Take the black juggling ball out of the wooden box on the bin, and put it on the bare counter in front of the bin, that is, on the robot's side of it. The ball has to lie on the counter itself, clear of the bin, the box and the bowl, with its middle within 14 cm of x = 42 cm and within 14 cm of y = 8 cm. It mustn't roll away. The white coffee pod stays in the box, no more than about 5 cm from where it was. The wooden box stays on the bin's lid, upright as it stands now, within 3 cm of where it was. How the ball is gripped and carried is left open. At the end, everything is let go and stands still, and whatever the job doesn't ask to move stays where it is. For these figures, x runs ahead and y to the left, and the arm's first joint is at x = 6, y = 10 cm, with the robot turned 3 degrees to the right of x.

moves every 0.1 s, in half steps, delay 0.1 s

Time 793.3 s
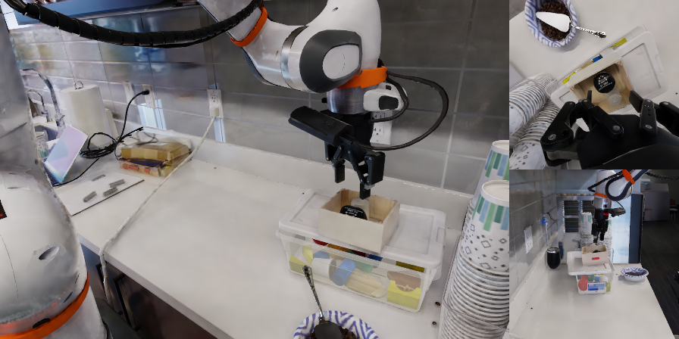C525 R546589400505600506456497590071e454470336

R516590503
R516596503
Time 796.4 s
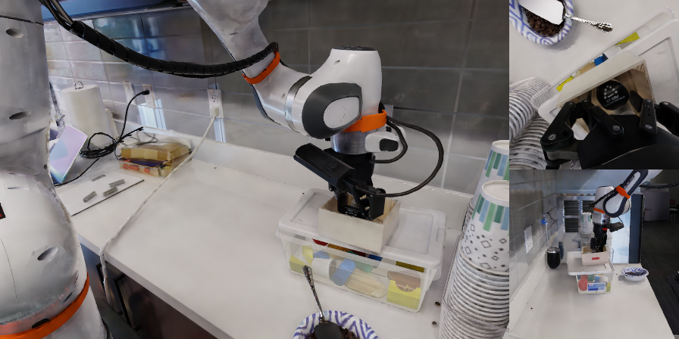C525 R548607400505600507456496590069e463474343

R498498500500500500460
R498498500500500500460
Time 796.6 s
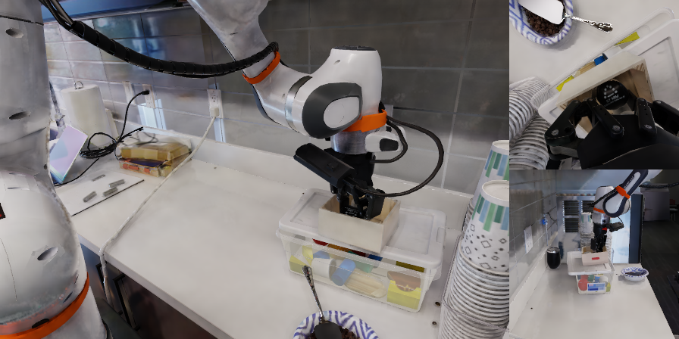C525 R548607400505600507456496590052e463474343

R498498498500500500460
R498500498500500500460
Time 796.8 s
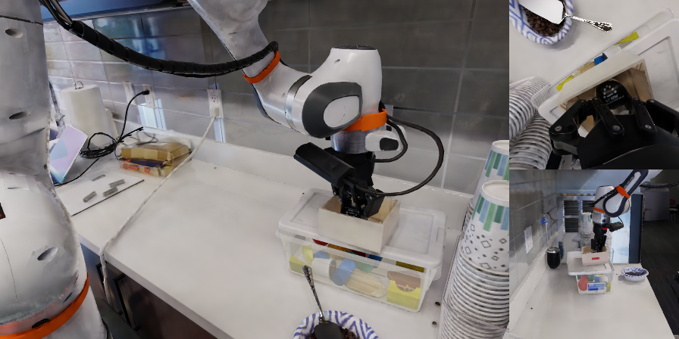C525 R548606400506600507456496590043e463474343

R498490498500500500460
R498480498500500500460
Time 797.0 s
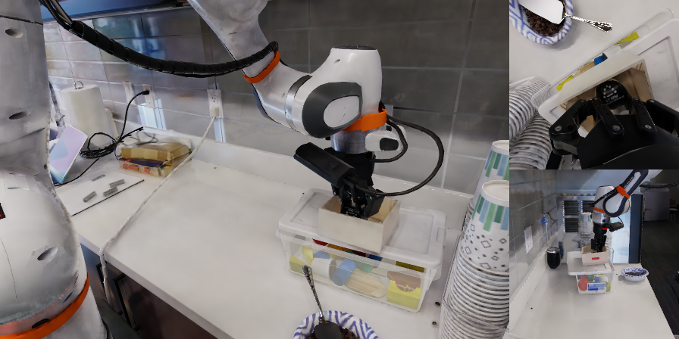C525 R548606400506600507456496590043e463474343

R498458498
R496438498
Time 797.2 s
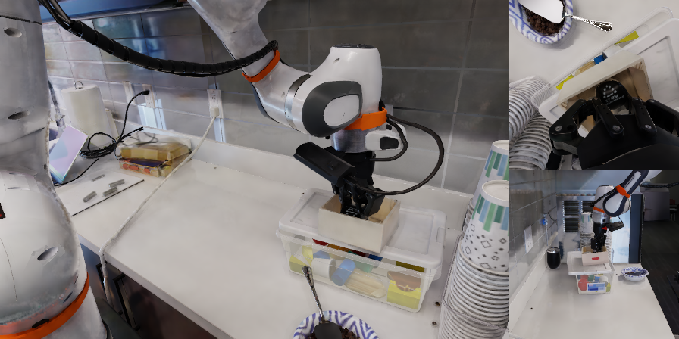C525 R548606401506600507456496590043e462474343

R496416496
R496402496
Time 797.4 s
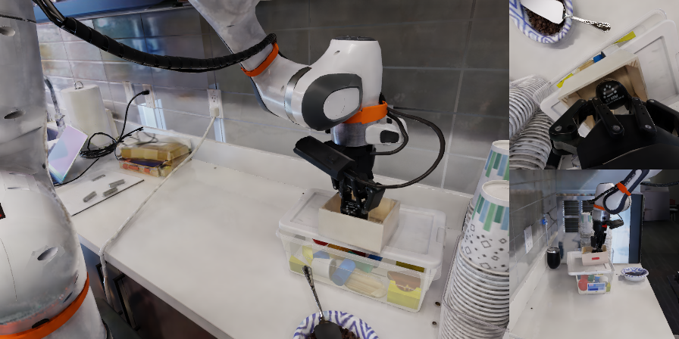C525 R548602401506600508456495590043e461473341

R499412492
R499426490
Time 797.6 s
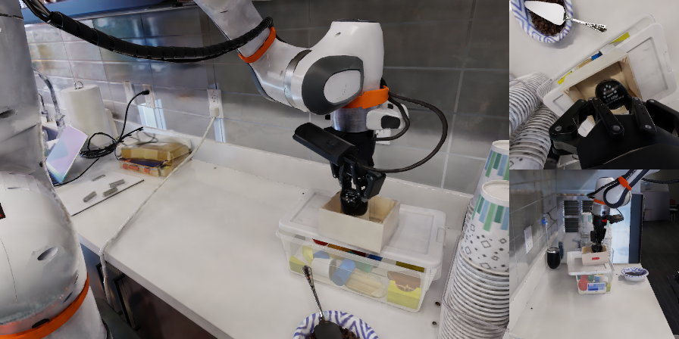C525 R548595402505599509456494589043e458471339

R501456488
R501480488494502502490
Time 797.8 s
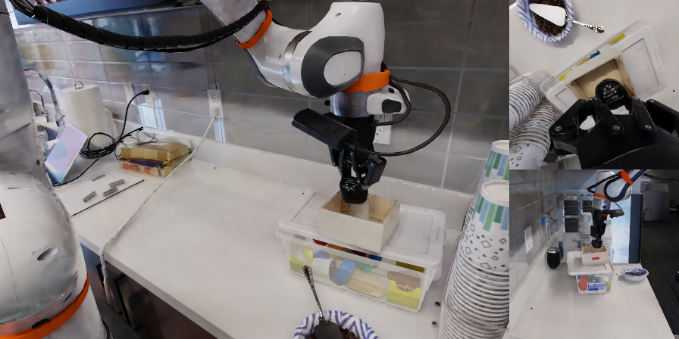C525 R547589402505599510455494589043e455470337

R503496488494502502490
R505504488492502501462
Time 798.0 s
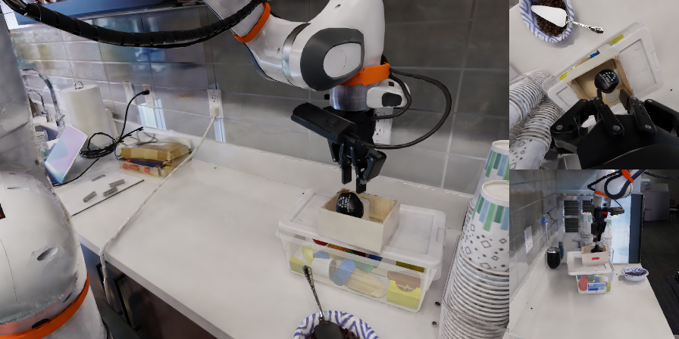C525 R547587402505599510455494589034e454470336

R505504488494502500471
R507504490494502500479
